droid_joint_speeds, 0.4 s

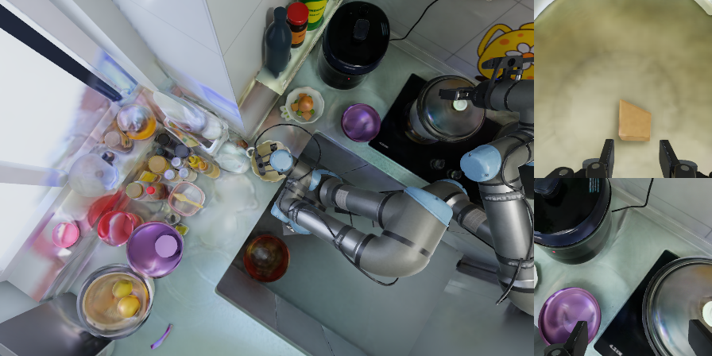R joints -73 -55 -112 -77 83 15, 378 -272 428, 48 0 -88, 0 -100 0, 88. L joints -36 -64 -159 -40 82 312, 274 295 43, 20 3 -98, 96 20 20, 43. Camera 79 353 1202, 10 -1 -100, -9 -100 0

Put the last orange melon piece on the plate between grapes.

[0.00, 0.00, 0.00, 0.00, 0.00, 0.00, 0.00, 0.00, -0.12, -0.03, 0.15, 0.00, 0.00, 0.52]
